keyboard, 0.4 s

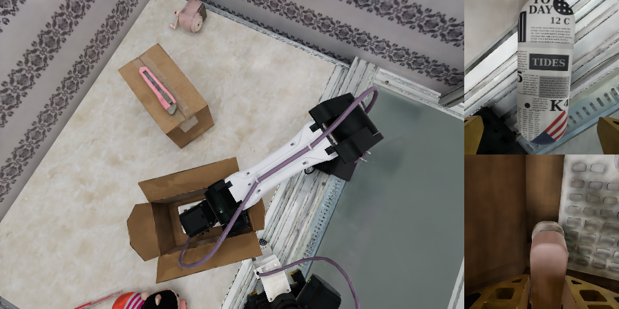R -4 710 -28, 12 97 -23, -27 25 93, 22. L 89 674 -188, -9 98 17, 90 1 43, 81. Camera 767, -2 98 21, 100 2 0

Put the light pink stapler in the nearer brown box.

R> d2 r9 w3 i1 l1 z13
